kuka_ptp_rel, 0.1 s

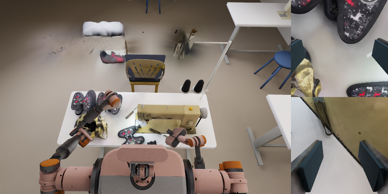R joints 94 -88 -98 -118 20 88 -37, 362 -169 57, 47 37 -80, 74 -66 13, 41. L joints -128 -86 137 -94 -21 117 -63, 525 259 110, 12 12 -99, 24 -97 -9, 78. Camera -94 -8 1276, 54 0 -84, 2 -100 1

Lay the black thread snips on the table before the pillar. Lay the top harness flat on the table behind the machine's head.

R: PTP_REL {A1 2.91, A2 0.87, A3 -0.14, A4 3.06, A5 3.93, A6 2.25, A7 -1.81}
R: GRIP(35.5)
L: PTP_REL {A1 -0.30, A2 0.47, A3 1.57, A4 0.24, A5 -0.51, A6 -1.81, A7 3.42}
